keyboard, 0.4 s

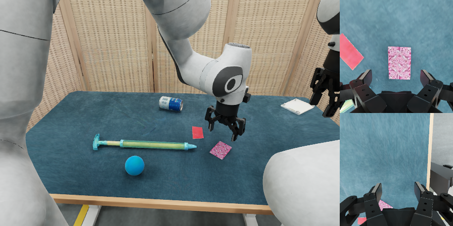R 426 279 459, 0 100 0, -6 0 -100, 56. L 198 465 561, 1 100 2, 75 0 -66, 85. Camera 542, 0 55 84, 100 0 0

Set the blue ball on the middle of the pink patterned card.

L> a55 r8 s19
